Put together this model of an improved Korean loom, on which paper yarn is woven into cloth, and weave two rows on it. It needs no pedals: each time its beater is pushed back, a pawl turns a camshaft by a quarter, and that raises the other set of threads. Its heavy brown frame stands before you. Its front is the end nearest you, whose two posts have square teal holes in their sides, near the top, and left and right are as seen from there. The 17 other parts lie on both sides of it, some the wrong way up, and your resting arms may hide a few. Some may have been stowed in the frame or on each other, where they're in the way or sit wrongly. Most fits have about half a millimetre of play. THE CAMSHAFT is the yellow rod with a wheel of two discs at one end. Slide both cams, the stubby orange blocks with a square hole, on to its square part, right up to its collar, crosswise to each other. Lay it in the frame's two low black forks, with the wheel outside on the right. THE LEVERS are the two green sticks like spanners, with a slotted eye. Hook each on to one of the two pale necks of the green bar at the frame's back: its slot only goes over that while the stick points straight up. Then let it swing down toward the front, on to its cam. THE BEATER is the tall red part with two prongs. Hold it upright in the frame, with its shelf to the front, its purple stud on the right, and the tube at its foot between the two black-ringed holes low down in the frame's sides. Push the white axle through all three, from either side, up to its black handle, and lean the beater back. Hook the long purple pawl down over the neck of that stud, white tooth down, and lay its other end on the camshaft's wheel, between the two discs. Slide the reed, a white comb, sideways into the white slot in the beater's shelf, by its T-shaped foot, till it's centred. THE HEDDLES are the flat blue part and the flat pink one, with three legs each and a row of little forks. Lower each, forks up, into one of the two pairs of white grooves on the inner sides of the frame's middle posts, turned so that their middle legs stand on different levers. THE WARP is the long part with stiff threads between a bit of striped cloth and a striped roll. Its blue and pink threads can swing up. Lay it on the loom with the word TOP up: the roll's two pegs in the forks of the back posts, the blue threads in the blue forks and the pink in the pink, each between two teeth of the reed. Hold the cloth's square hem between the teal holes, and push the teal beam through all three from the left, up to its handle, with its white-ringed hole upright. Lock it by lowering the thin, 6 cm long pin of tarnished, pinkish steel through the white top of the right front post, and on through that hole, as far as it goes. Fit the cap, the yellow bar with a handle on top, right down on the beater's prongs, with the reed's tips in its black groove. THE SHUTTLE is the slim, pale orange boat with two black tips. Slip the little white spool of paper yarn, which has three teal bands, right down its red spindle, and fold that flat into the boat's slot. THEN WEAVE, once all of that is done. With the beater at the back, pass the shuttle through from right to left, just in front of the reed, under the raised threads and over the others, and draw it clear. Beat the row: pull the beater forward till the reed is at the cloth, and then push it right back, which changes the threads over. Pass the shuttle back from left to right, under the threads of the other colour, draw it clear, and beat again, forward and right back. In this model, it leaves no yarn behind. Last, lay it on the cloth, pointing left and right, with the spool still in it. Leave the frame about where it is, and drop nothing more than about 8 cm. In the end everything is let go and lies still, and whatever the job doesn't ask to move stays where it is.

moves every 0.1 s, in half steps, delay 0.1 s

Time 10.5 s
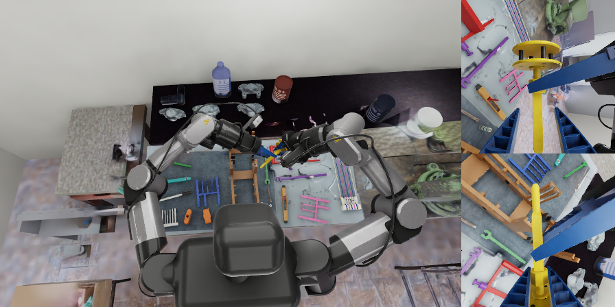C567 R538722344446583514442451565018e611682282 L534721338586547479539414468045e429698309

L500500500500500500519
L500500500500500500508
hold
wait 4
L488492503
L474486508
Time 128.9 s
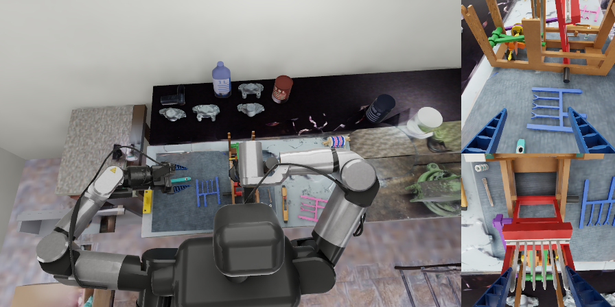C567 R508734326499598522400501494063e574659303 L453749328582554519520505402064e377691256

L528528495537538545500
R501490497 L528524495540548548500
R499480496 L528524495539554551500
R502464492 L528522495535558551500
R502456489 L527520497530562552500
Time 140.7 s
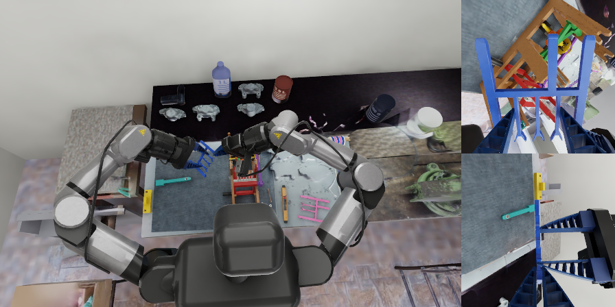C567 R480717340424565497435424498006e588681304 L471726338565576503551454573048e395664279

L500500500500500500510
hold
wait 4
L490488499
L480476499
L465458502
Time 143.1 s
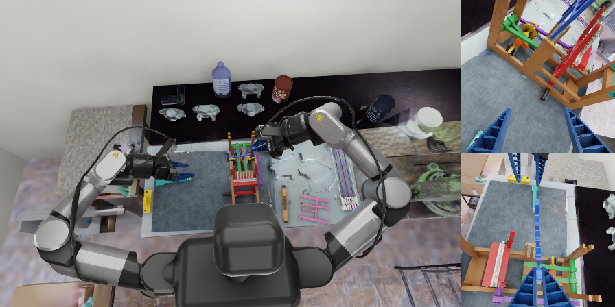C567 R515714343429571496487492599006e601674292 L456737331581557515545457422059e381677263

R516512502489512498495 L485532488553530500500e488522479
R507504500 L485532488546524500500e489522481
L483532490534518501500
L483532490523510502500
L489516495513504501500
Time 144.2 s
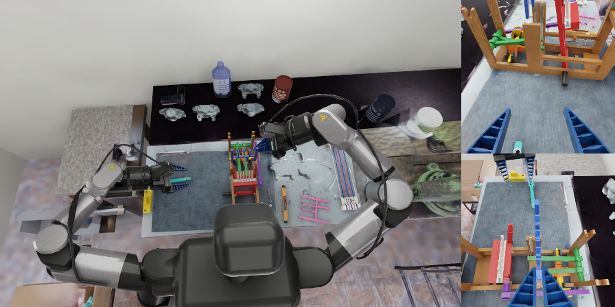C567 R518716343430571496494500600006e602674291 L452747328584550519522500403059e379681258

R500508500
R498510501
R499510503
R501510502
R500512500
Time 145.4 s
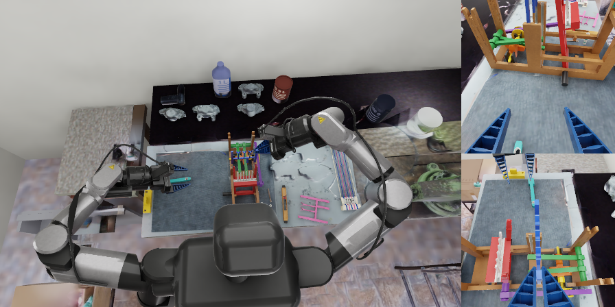C567 R518720343430571496494500600006e602675291 L452747328584550520523500403059e379681258

R500548500
R500546500
R500544500
R500546500
R500546500
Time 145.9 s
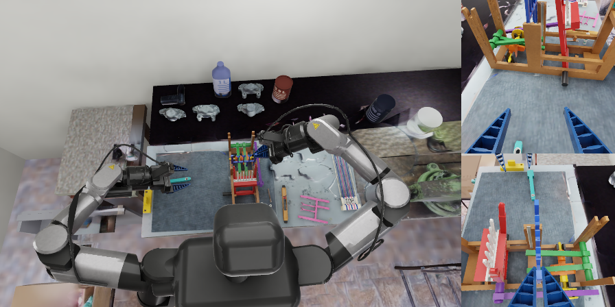C567 R518731344430571496494500600006e603679291 L452747328584550520523500403059e379681258

R500546500
R500542500
R500540500
R500528500e501522504
R500518500e501518504
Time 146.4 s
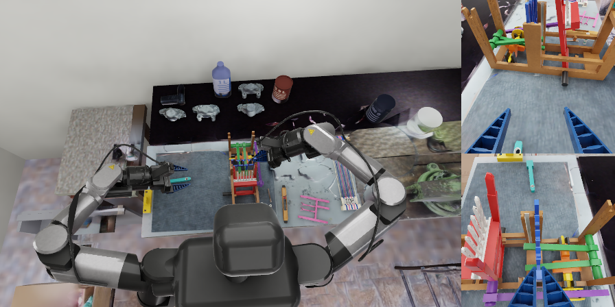C567 R518741344430571496494500600006e604682292 L452747328584550520523500403059e379681258

R500508500
hold
hold
hold
R500500500499500498532
R500500500499500498532
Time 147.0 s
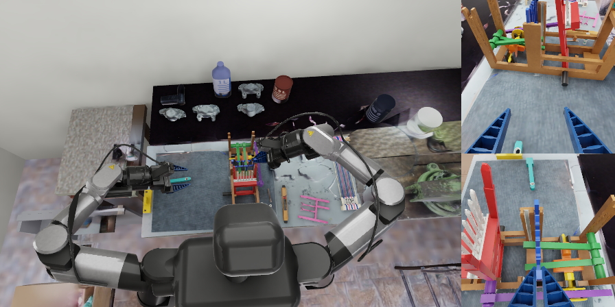C567 R518743343430571496494500600006e604684292 L452747328584550520523500403059e379681258

R500498500500500500524
R500498500500500500506
hold
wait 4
R507494500
R514486500
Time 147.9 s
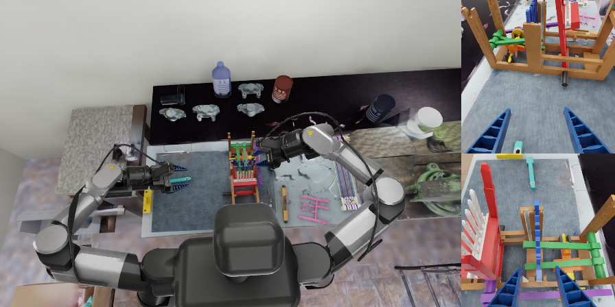C567 R518743343430571496494500600037e604684292 L452747328584550520523500403059e379681258

R524474503
R532466505
R549492486
R561520466501504497500
R580544446497508492500
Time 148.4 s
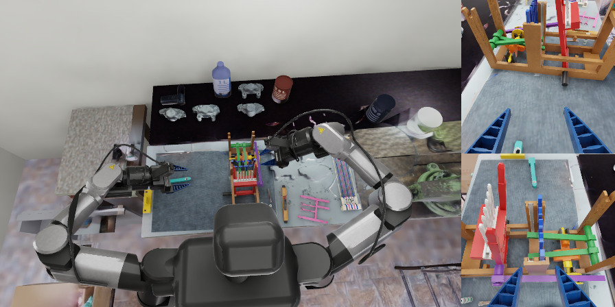C567 R525738343430571496494499600037e606682289 L452747328584550520523500403059e379681258

R587548439498510489500
R592552436497514488500
R592552436498514487500
R595552436497514485500
R593550435497516485500
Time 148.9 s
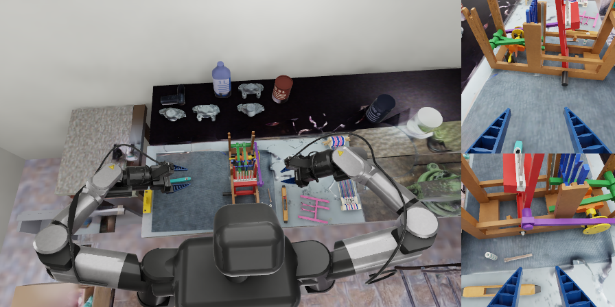C567 R548751327438578502504501600037e616677267 L452747328584550520523500403059e379681258

R592550436498516487500
R593550435498516487500
R592550436497514488500
R589550435497514488500e488462453
R577544443499512491500e487466466
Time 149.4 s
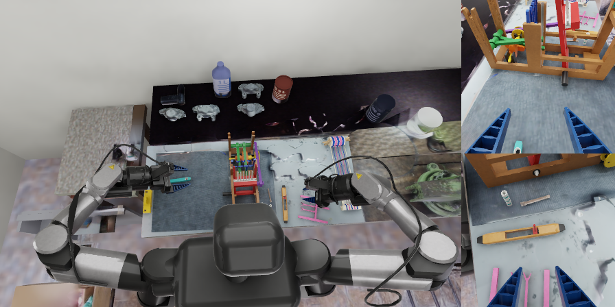C567 R571763311448585509517500599037e617670250 L452747328584550520523500403059e379681258

R570540446497508492500
R553528460498506497500
R541520472
R523512487
R508504494
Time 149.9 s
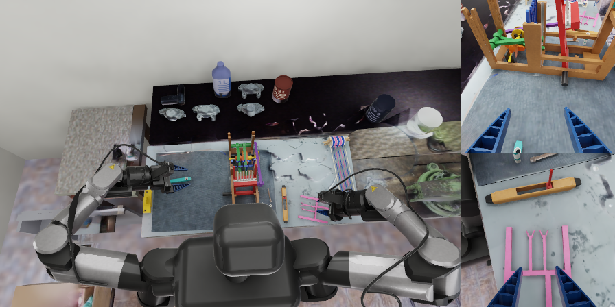C567 R585770301451587510521500598037e616665245 L452747328584550520523500403059e379681258

hold
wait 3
R494516502
R489534502
R483544500
R481544501
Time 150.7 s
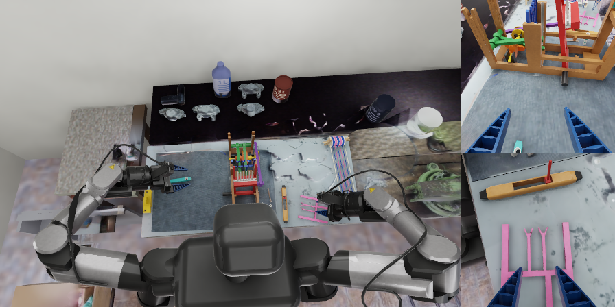C567 R584775302452587511522500597037e616667246 L452747328584550520523500403059e379681258

R479538502
R481532501
R487520499
R492512498
R497506499
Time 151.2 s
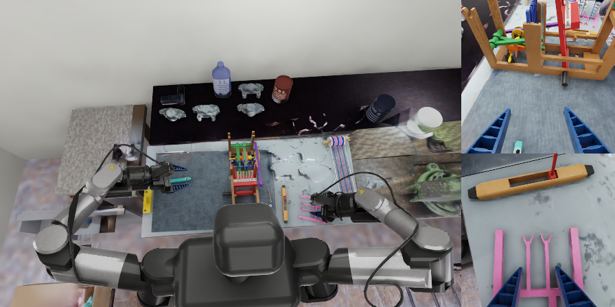C567 R580782302451587511522500598037e618671251 L452747328584550520523500403059e379681258

hold
hold
hold
R499502498500500500462
R499500498500500500462
R500500500500500500475
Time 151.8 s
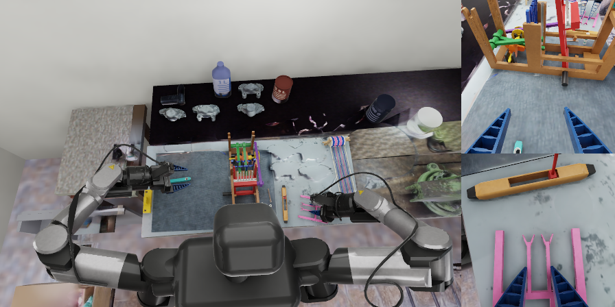C567 R580782302451587511522500598026e618671251 L452747328584550520523500403059e379681258

R500500500500500500475
R500500500500500500475
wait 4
R497478502 L523490506504506502461
R495456503 L545478513509510503461
R477434527507494503490 L579460521532528505475
R459424547509490506490 L597454526549542508494
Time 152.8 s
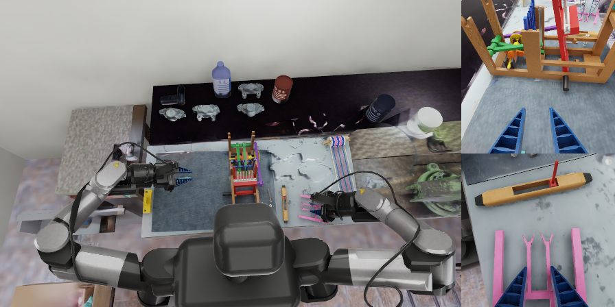C567 R579777303451586510521501598026e617669249 L458744330584551518517507402024e380682262

R444416560517484510490 L603450527558552507500
R440412565524478515490 L597452526562558506500
R438410566527476518490 L590456526564558505500
R436410567529476519490 L586456524567558503500e540538574
R435410565532476519490 L585458522565556500500e546542572
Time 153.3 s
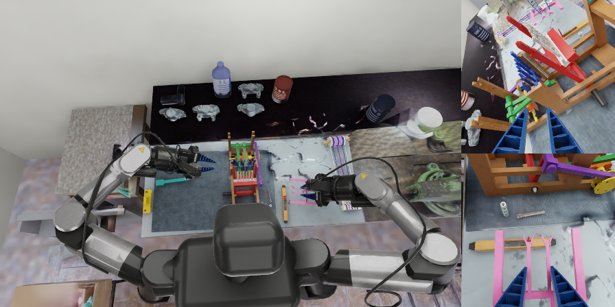C567 R565756317439578515506486599026e617669250 L482733337586551504470557423021e387687279

R435410565532476519490 L585458522563556496500
R438412566531480518490 L584460521563556494500
R437412564530482516490 L586456524565556493500
R445422554524486510490 L591456523564556491500
R450432548518488509490 L596450525563556486500
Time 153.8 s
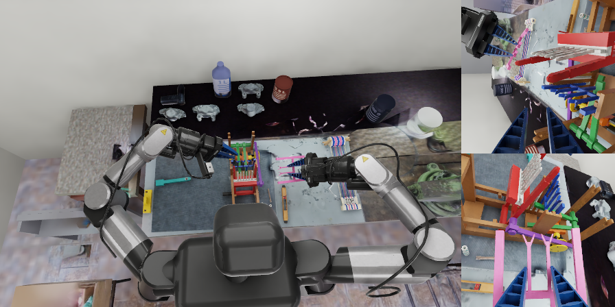C567 R549735332425563521492460591026e618672256 L502724342586550489449586491021e403694296

R461448536512494507490 L596452525552546487500e611508558
R472460526507496503490 L591456523541536489500
R486476514 L573462516526524492500
R494488506 L555472514512512497500
L529486507504504499500
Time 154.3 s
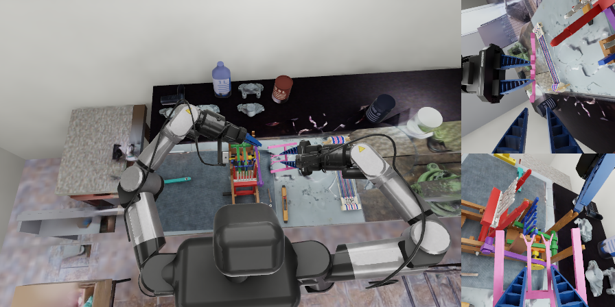C567 R542725339422558522490453588026e617673261 L523714348585548479462584538021e426695308

L512494499
hold
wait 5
L517510496
L533522492
L538526489
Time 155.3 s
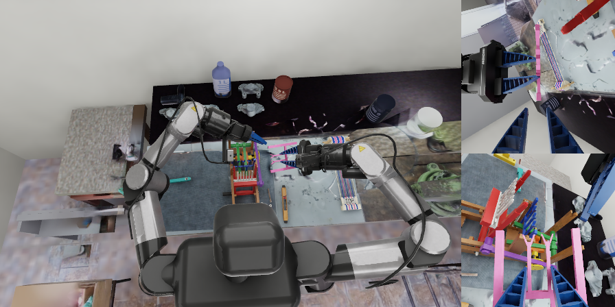C567 R542725339422558522490453588026e617673261 L528713348585548479463584540021e431694309

L534526489
L522518493
L511512495
L503506501
L502504499
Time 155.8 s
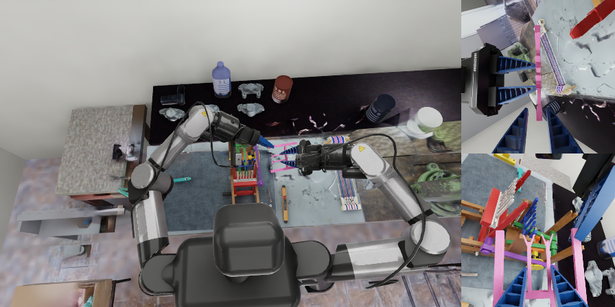C567 R542725339422558522490453588026e617673261 L534717347585548478463584540021e434696310

L500504500
L500504500
L500504500
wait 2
L500502500500500500480
L500500500500500500480
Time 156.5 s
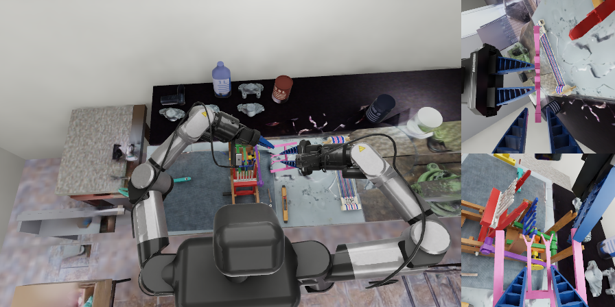C567 R542725339422558522490453588026e617673261 L534717347585548478463584540014e434696310

L500500500500500500492
L500498500500500500495
L500500500500500500495
L500500500500500500495
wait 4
R500500500500502500514
R500500500500502500512
R500500500500500500510
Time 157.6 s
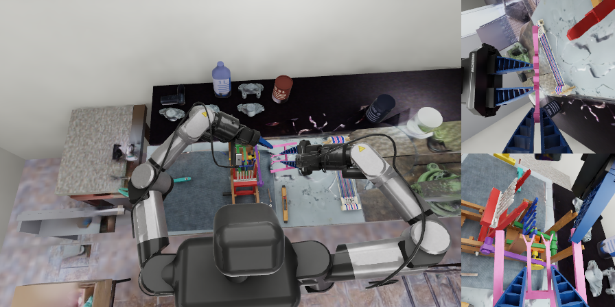C567 R542725339422558522490453588031e617673261 L534718347585548479462584540006e434696310

hold
hold
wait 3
R512492497
R524482493
R543468493
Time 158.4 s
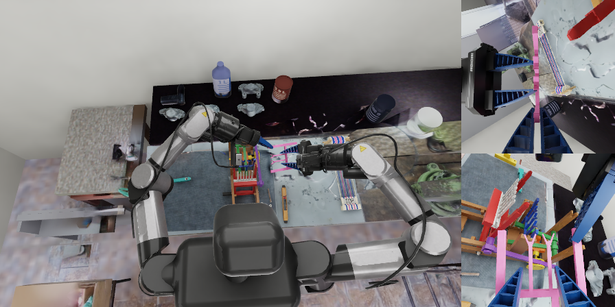C567 R543724338422559521489454588036e617673260 L534718347585548479462584540006e434696310

R553460489
R535474495 L494478499493494504495
R513490501 L488456496487488509495
L473444492472476519495
L461452488456464527495
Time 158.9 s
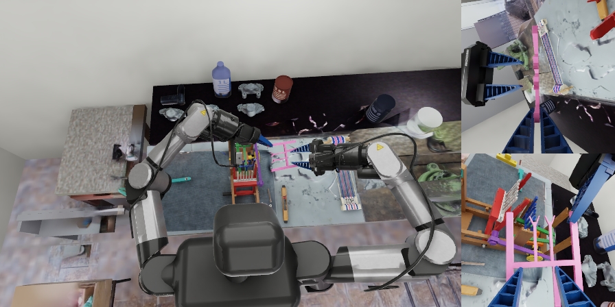C567 R551718337422559522490453588036e617671256 L532712346584551480455585528006e432692309

L453464488451456531495
L451474487449452532495
R516530499487506506500 L449484489450448533495
R533562495476510511500 L449488489452446532495
R545594491456516517500 L449494489454444528495
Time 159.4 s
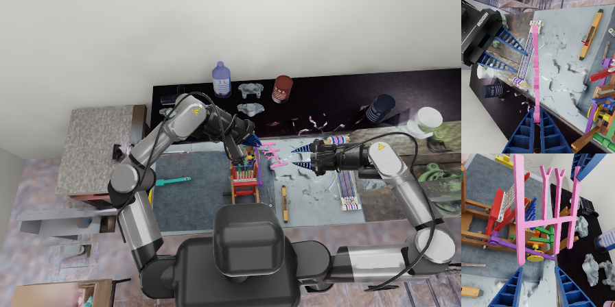C567 R551719337421557522492455589036e617671257 L521706344576564487436571470006e426678306

R548600492444522521500 L449496489456442527495
R545592491447520519500 L449502489457440526495
R539580493457516515500 L448506487459438525495
R528562495472510509500 L448514487461436524495
R521548495483504504500 L449518489462434523495
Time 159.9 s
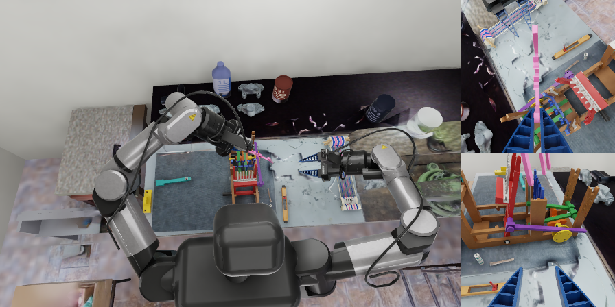C567 R562740335415551512510493599036e617679266 L509706341563577495457531415006e421667300

R512526497494502502500 L454526490469442518495
R503512498 L461532492474448515495
R499504498 L471538496483464511495
L482538498493480507495e483516500
L489522498497490502495e488518503
